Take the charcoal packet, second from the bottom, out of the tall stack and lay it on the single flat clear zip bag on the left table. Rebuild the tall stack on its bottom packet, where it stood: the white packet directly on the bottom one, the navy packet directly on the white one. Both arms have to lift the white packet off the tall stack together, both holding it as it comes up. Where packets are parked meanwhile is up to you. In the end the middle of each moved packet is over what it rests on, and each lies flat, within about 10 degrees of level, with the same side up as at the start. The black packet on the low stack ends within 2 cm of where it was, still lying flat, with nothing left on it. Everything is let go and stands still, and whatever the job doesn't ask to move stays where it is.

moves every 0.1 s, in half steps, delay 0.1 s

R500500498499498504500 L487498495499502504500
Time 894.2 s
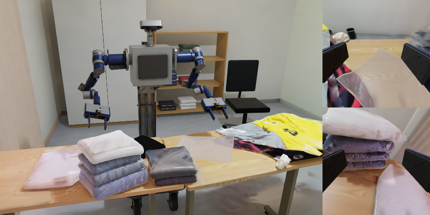C519 R407646584521534408410471469086e360632720 L599652635521539410403500477086e567633774

R501498494497496505500 L477502494502504509500
R503498488493490513500 L451498483501506519500
R504498484491484518500 L426494475499510529500
R507498481490480524500 L403490467499514537500
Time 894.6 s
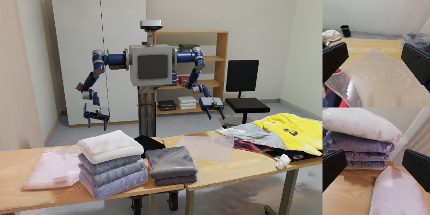C519 R407647583523533409414463464086e355631717 L590651632513540409402488481086e568635772

R510496478486476530500 L390488462500516541500
R510496478486476530500 L386484461500516541500
R508496477488476530500e443476447 L386484461498516541500
R508496477488476530500 L386486461498516543500e505520454
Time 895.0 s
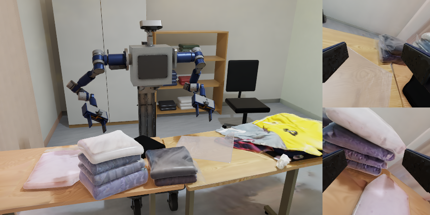C519 R409647579533532411433442455086e341626707 L566647624490539408409458493086e568640763

R508496477487478528500 L384486461499516543500e506520452
R508498477486476530500 L384486461500516541500
R508498477486476530500 L387486459500514541500
R508496475486476530500 L387494457503514538500
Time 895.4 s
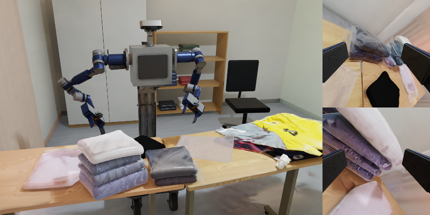C519 R411646575541532415457424451086e330618694 L541643615467530411428430503086e567644752

R508496475488476530500 L387498457506516534500
R509496471488478530493 L389504456509516529500
R510496469486476530493 L390512452512516526500
R510496468486476530493 L391514450514516526500
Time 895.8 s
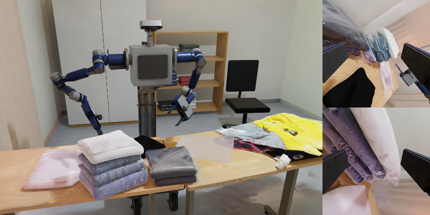C519 R413646568550535421489412455080e321604676 L512643604448524418451413506086e561646736

R510496468486476530494 L391514450515516524500
R510496468487478528493 L391514450515516524496
R510496469489478528494 L391514450515516524500
R506494475491484520500 L390514452515518524500
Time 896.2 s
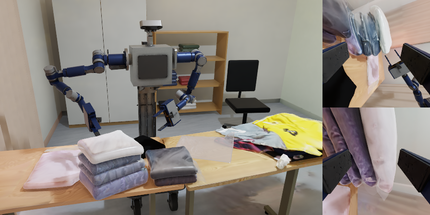C519 R415647563555539426514409462071e318592662 L490645595435521427467405502083e557646720

R505492481492488515500 L391514450515518524500
R503494486496494507500 L406512454513514522500
R502492490 L421508462512512519500
R501494496 L447508474509508513500
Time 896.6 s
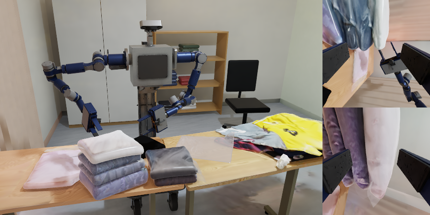C519 R416646560556542429527409468070e319585655 L465648584422514439487401494083e556641700

R500496498 L471506483505504505500
L490504491
L500504498
L502508499
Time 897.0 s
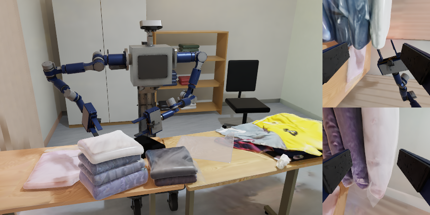C519 R416646560556542428526409468070e319585655 L461648582421513440489401492083e556638693

L504508499
L504506499
L502506500
hold
L502504500
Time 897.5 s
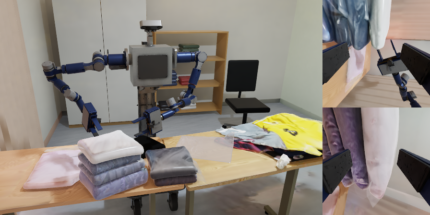C519 R416646560556542428526409468070e319585655 L461648582421513440489401493083e556638693

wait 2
R504502491 L499500498
R510502484 L497500497
R519498472 L493500494
R525502465 L490498491
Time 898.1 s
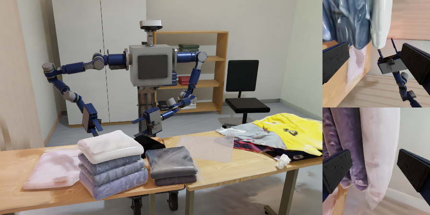C519 R417646557556542428527409468070e320587654 L461649582421514441489401492083e555637692

R524498469 L490498491
R520498476 L490500491
R513500483 L490500491
R509498488 L490498491
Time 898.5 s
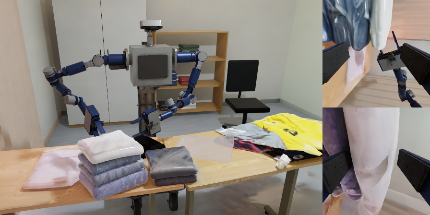C519 R421647552556541428526409468070e324592651 L458649580421514441489401492083e554636690

R506500493500500500460 L490498491
R503500497500500500460 L488498491
R500500500500500500475 L488498491
R500502500500500500475 L489498493
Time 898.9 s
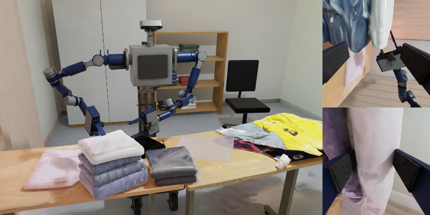C519 R422648551556542429526409467055e325594650 L456649579421514441489401492083e553634688

R503500513498500500475 L490498491
R506498526 L490500491
R509500539 L490498491
R509500548 L490498491
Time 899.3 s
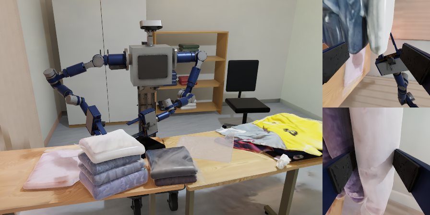C519 R423648555556542428526409467055e324596652 L454649577421514441489401492083e551632686

R508500549 L490498491
R508500549 L490498491
R508500543 L492498492
R507500537 L491498494
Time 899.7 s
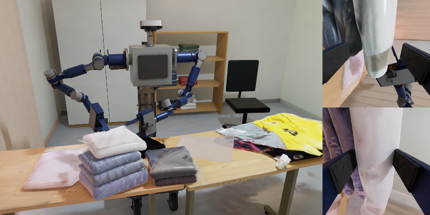C519 R425647565556542428525409467055e322598658 L452649575421514441489401492083e550631683

R503502521500498500525 L495498497500500502460
R500504506500498500525 L499498498500500502460
R502506499488500491512 L500500498502500500467
R503508495476502482500 L500500500500500500476
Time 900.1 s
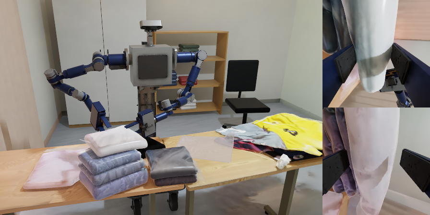C519 R426647568557538428524408470079e322600662 L451649575421514441489401492050e550630682

R505514495473502477500 L500500500500500500477
R509512490471500476500 L500500500500500500477
R512510486483500485500
R513506483497502495500
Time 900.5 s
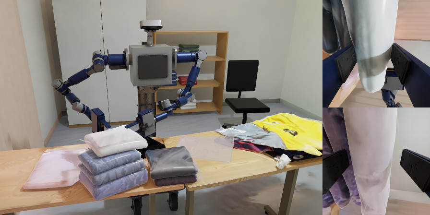C519 R428650566561514422508401489079e330617674 L451649575421514441489401492050e550630682

R510498486498500500460
R503500495500500500460
R500500498500500500470
R500500500500500500472
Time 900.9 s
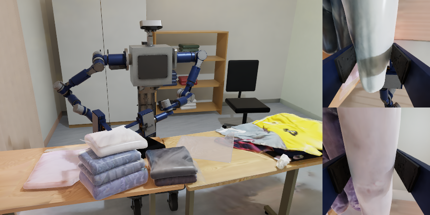C519 R429649564561513422508401490054e332619673 L451649575421513441490401492049e550630682

R500500500500500500472
R500502500500500500472
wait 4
R500492500 L500492500
R500482500 L500484500
R504466501 L502466499
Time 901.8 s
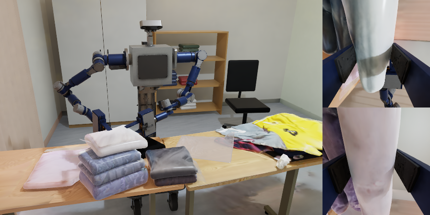C519 R429648564561513422508401490054e331618673 L451647575421514441490401491049e549630683

R506452501 L504452499
R522448503 L522448503
R538448505 L538448505
R564460508 L566464508
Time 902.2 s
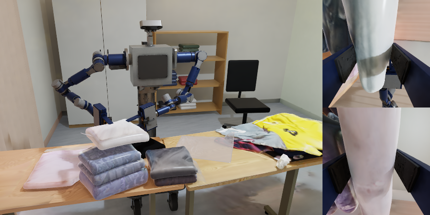C519 R434637565561513422507401489054e333619671 L456636575421514441490401491049e551632686

R586476511 L588478510
R601488515498504500490 L602496513500504498490
R609498517498506500490 L610506513500506498490
R615506519500506500490 L614512512500506500490
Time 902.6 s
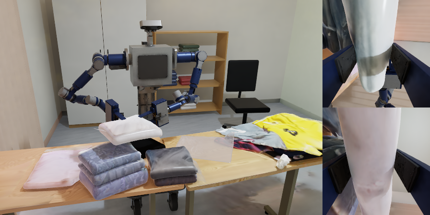C519 R452634568560513421507401489054e346630670 L474634578419514442490401491049e562636689

R617508517498506501490 L616514513498506500490
R615512517500506500490 L616518513500506500490
R613514518500506500490 L614520512500506500490
R605528516504506501490 L607532510504504499490
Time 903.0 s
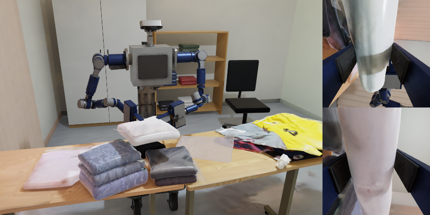C519 R476637571556513418507401489054e376644677 L499637580417513446490401491049e581636691

R598540512508504502490 L599542508508504500490
R590554510512502503490 L589556506510504502490
R584566509514502503490 L583566506512504503490
R572566508512502503490 L571564503512502501490
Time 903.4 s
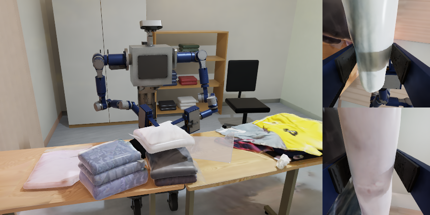C519 R499651574553522418508403479054e403645685 L522650582415517451491402482049e591634692

R562560507510502502490 L561560503510502500490
R542550504507502504490 L543552502
R526540502 L525542500502500500490
R512532501 L511532499
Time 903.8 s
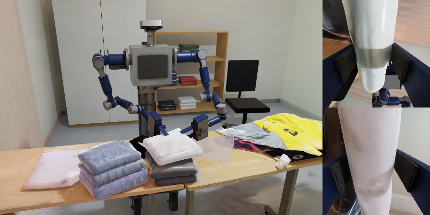C519 R509663575551528419509404473054e416642689 L531662583414519453492403476049e593632690

R504524501 L502524499
R500514500 L500516500
R500508500 L500510500
R500504500 L500506500
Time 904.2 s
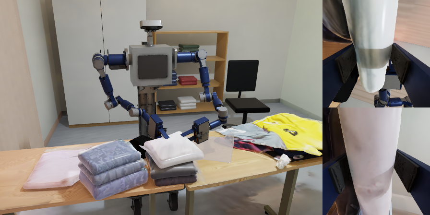C519 R509666575551527418509404474054e418641689 L531665583414518452492403477049e592632689

hold
hold
hold
R502500500502500500514 L502502499500500500517
R500500500502500500512 L502502499500500500517
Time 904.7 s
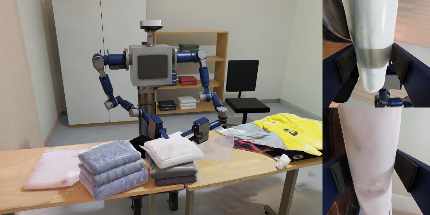C519 R509666575551527418510404474058e418641689 L532665583414519452491403478054e592632688

L500500500502500500506
hold
hold
hold
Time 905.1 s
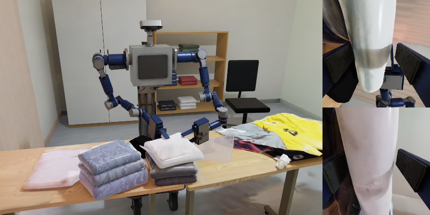C519 R509666575551528419510404474065e418641689 L532666583414519452491403478065e592632688

hold
R500500500500500500507 L500498500500500500507
R500500500500500500507 L500500500500500500507
hold
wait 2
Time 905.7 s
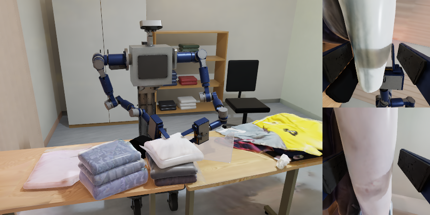C519 R509666575551528419510404474072e417641690 L532666583414519452491403477072e592632688

hold
R497498505 L507498504
R493498513 L513496507
R480494532 L531494518
R469492548 L548492529
R464494555 L560488534
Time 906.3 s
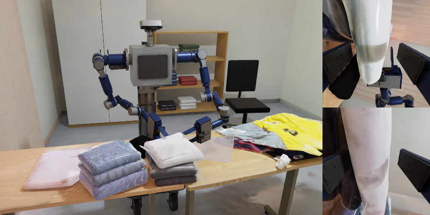C519 R505664581551527418509404474072e412642695 L538664586414519452491403478072e596632692

R459492556 L562484534
R438494540503494505500 L567464537
R417496527504488507500 L573444539
R396496511506484510500 L576430542
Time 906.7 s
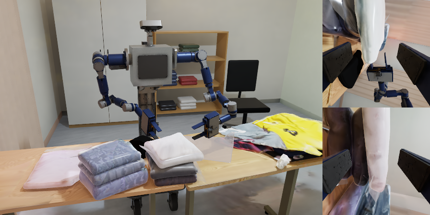C519 R492662590554530421513405472072e394643696 L553656594414519452491403478072e605632701

R383498499507482512500 L576420544
R375500495507482514500 L582430552497492495500
R375498495507482514500 L585442563498484491500
R379498490507482512500 L588460578498476485500
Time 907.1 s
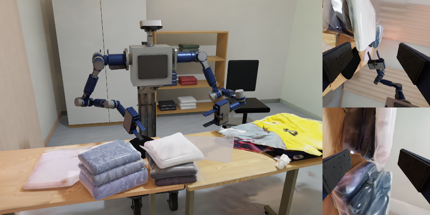C519 R466662590561540431525408469072e357636679 L570640606418521447490403478072e614630716

R380498484507484512500 L592472585495470480500
R388498462504494509500 L591480589497466481500
R395496441501502504500 L591478591497464481500
R401496428499508504500 L593478591495466480500
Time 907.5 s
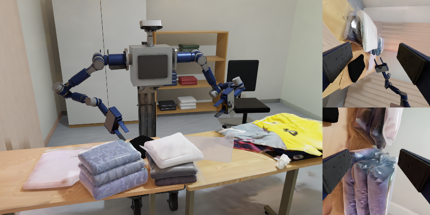C519 R445661584563545437531411467072e332616665 L588633622435528429482404479072e615630740

R405496420500510502500 L593478589494466482500
R410494422500510500494 L593478589496466483500
R410494422500510502494 L591476591497466481500
R436496443500508502500 L591474591495464480500
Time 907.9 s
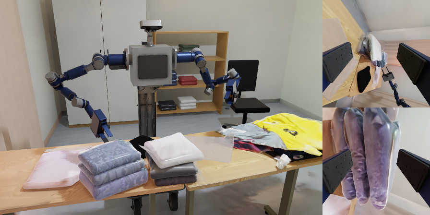C519 R424660568557546432529411465068e324600658 L610627641460532414474406477072e604629762

R458496463 L593474589494464482500
R482498483 L590474586496466483500
R495498495 L585474581496468483500
L560482558497478489500
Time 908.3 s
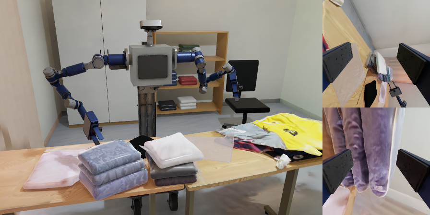C519 R416660561555546430529411464067e322593655 L630621660489532406467409473072e590629772

L534490535498488493500
L517496515499494496500
L503500503
hold
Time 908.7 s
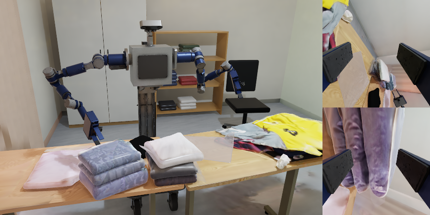C519 R416660561555546431529411464067e322593655 L636619666499531405465411471072e585629774

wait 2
R506502491
R512502484
R521502474
R527506468
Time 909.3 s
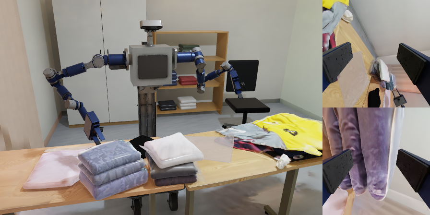C519 R419660558555546431529411465067e324595653 L636619667499531405465411471072e585629774

R526502471
R520500478
R513500483500502500491
R509498488500502500491
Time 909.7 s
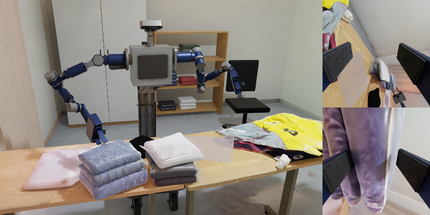C519 R423662553555547431529412464061e328598649 L636619667499531405465411471072e585629774

R505500495500500498469
R502500499500500498471
R500500498500500500478
R498502500500500500478
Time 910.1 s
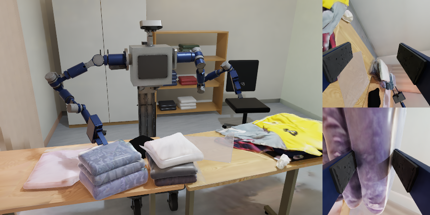C519 R424662552555547431530412464052e328599649 L636619667499531405465411471072e585629774

R488500514500500500478
R479498528
R473500534
R469500540
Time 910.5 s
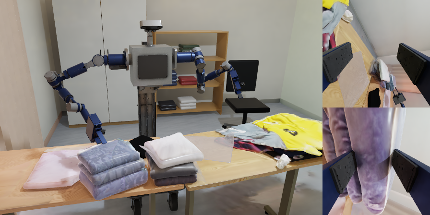C519 R420662557555547431529412464052e325597652 L636619667499531405465411471072e585629774

R470500536
R473502532
R485502519500500500529
R496504507498500500529
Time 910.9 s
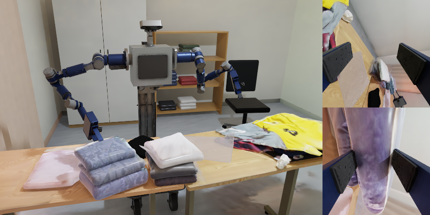C519 R415662563555547430529412463059e322595658 L636619667499531405465411471072e585629774

R505502497486500488513
R508504492474500479500
R509508490469500476500
R510508486468500473500
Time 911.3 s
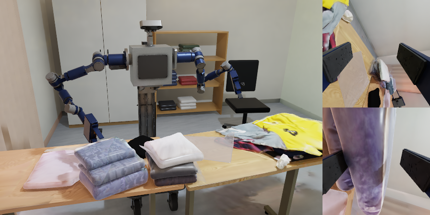C519 R416661561560526424517403480079e325606664 L636619667499531405465411471072e585629774

R515504483482500483500
R517500480493502494500
R512496484497500497460
R505500495500500500460
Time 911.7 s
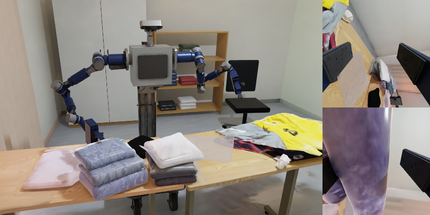C519 R419663558561515422509401488056e331616667 L636619667499531405465411471072e585629774

R502500499500500500470
R500500498500500500472
R500500500500500500472
R500498500500500500472
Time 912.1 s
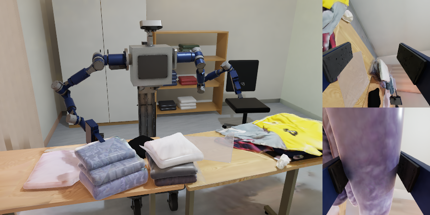C519 R420663558561515422510401488054e331616667 L636619667499531405465411471072e585629774

hold
hold
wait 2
R502492500
R504482501
